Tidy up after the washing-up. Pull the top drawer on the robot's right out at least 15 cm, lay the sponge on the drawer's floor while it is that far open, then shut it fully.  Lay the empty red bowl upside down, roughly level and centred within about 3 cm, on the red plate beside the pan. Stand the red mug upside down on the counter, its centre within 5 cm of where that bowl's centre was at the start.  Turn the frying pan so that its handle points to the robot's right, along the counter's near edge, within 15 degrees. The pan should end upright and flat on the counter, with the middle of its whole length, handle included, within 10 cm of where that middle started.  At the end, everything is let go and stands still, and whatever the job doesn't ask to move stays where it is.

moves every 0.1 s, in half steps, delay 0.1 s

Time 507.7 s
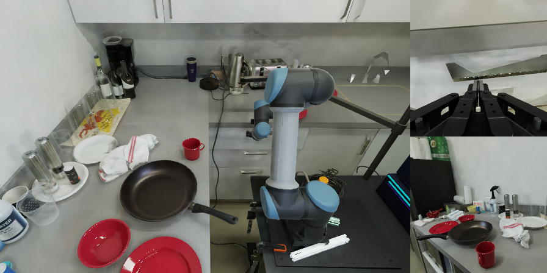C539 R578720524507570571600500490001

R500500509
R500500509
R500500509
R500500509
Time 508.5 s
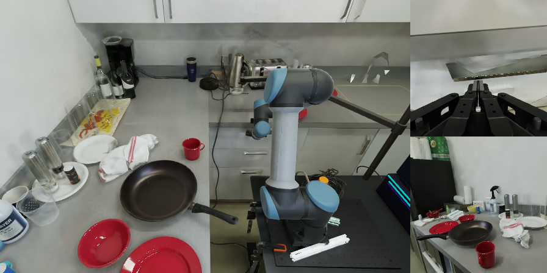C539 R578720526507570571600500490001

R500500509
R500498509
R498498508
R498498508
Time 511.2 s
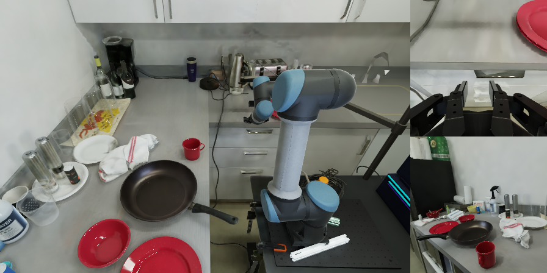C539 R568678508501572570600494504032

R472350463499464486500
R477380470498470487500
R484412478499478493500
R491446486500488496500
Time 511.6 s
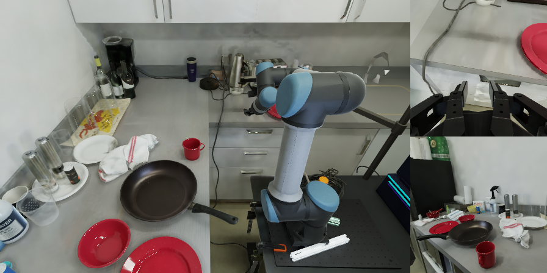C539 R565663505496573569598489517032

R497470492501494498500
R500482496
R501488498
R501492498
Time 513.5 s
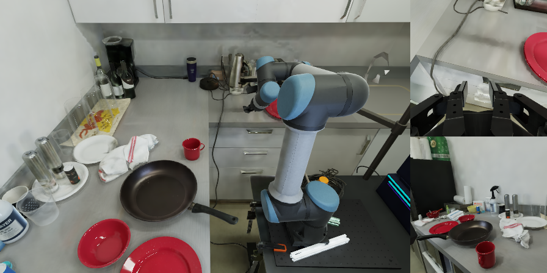C539 R560660503493573568596486525032

R307506446499424472500
R269508423502408467500
R237510395504392462500
R288508409505412469500
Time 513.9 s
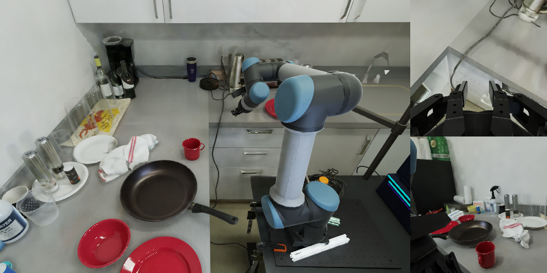C539 R541661497482575564584477550032

R273510382506404467500
R257512352510394464500
R306510375508414472500
R283512338512398468500
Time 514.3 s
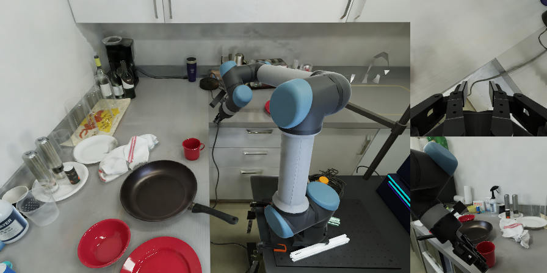C539 R513663484469577556553465578032

R340508375509424478500
R313512331514408473500
R295516283519392472500
R332512316517410477500
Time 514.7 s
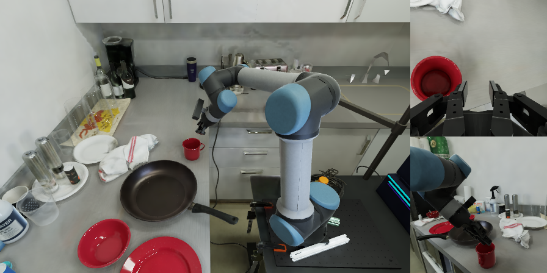C539 R488665464458579544512457589032

R319516269520394475500
R369512324515420481500
R359516279519404481500
R356518234523392478500
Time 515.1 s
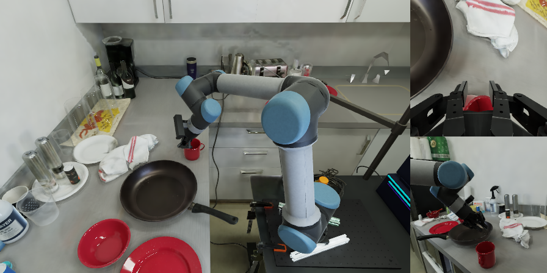C539 R468667440451581532473451583032

R385514276520410483500
R387518239523398483500
R422512305517426489500
R425516268520414488500
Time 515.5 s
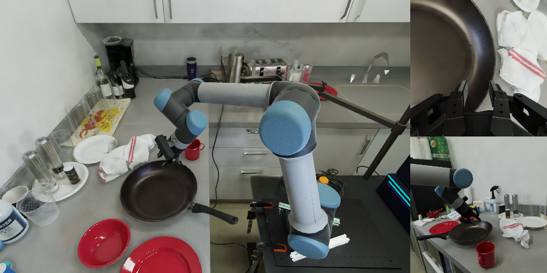C539 R454669411447583518439448560032

R431518240522406489500
R448514285518422491500
R455516264520416492500
R469518260521416495500
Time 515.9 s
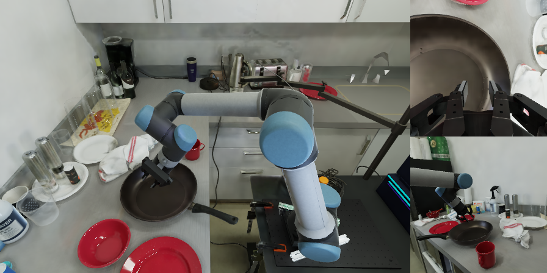C539 R447671387446584508423447535032

R479518256521414495500
R489516268520420497500
R496514301517432498500
R500510351513448498500
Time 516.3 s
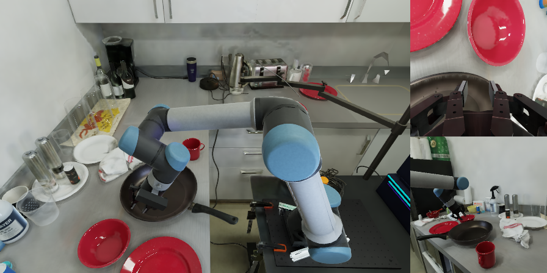C539 R444674356448585496415448499032

R502506402507466499500
R501502442504480500500
R501500469503490499500
R499498484
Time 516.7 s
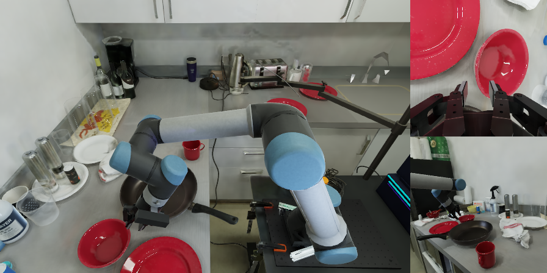C539 R444675345449586491415449486032

R497498492
R498498495
R497498496
hold
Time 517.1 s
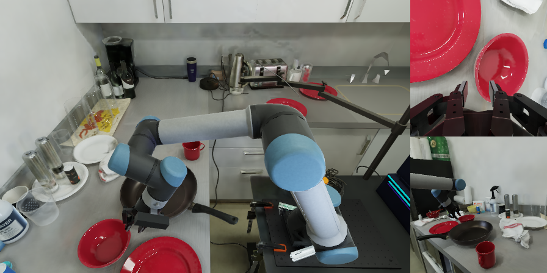C539 R444675344450586491415449485032

hold
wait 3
R486528497
R461582488
R449610485
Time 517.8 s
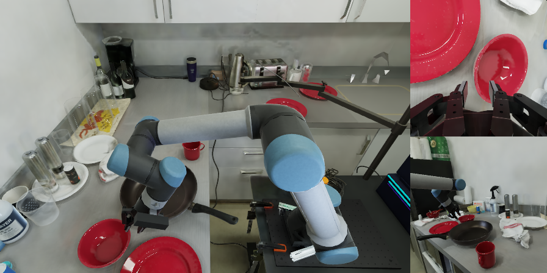C539 R443676344450586491415449485032

R456598486
R467570489
R481540492
R490520497
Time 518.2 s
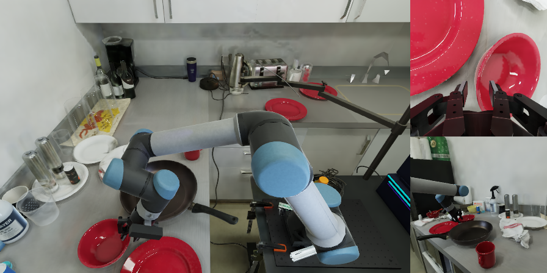C539 R438687342450586491415449485032

R495510497
R498504499
hold
hold
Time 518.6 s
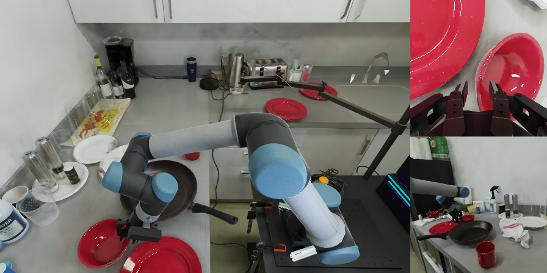C539 R437689342450586491415449485032

hold
hold
R500500500500500500468
R500500500500500500468
R500500500500500500468
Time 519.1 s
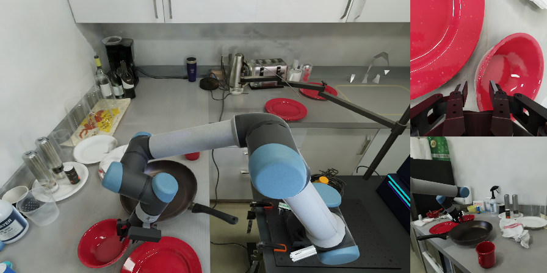C539 R437688342450586491415449485032

hold
R500500500500500500481
R500500500500500500494
R500500500500500500494
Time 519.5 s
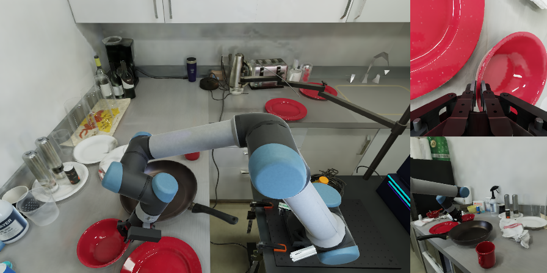C539 R437688342450586491415449485006

R500500500500500500494
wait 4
R508462502504494502494
R514426503506490506494
R518412505515478510494
R518406505524466515494
R518410505530458520494
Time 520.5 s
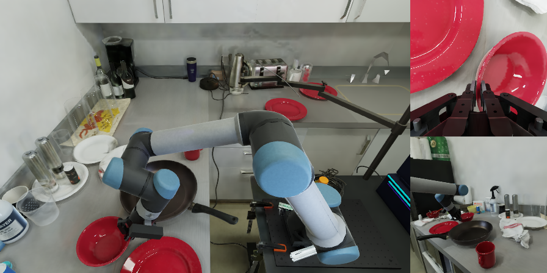C539 R439682342448585492418448478006

R518416505535452523494
R520422506537450524494
R519424508539448525494
R519424508539448525494
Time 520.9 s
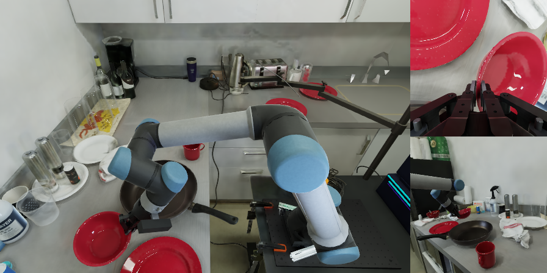C539 R441672342442581492429446455006

R519424508539448525494
R519426508539448525494
R518426505539448525494
R518426505539448525494
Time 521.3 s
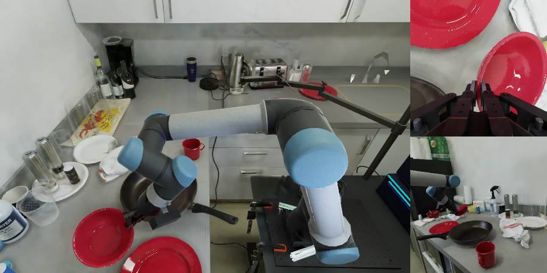C539 R443664343436576492447449432006

R518426505539448525494
R518426505539448525494
R520426506539448525494
R515442506531460519494
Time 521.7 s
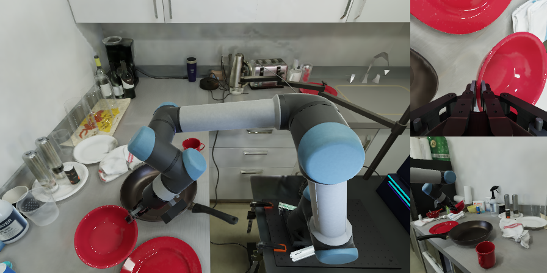C539 R445657343431572489466456417006

R512458504522472514494
R507474504511484508494
R504484502506492506494
R501490503
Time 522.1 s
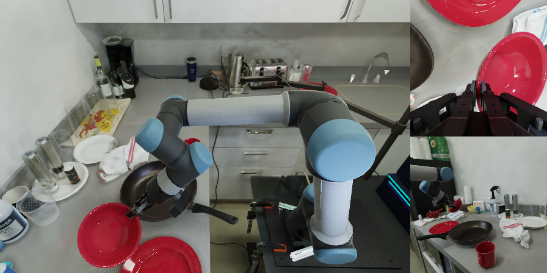C539 R447651343429569487481463409006

R501492503
R501494503
hold
hold
